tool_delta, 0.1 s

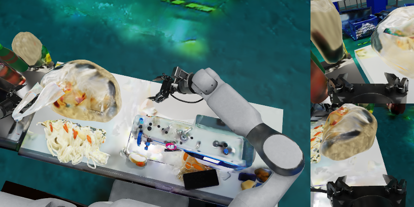R -19 1016 456, -68 70 21, 29 -1 96, 88. L -598 1121 498, 44 50 75, 82 13 -56, 88. Camera 1182, 0 93 36, 100 0 0

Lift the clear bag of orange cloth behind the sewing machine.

R514491558501496494500 L495495517499497502500
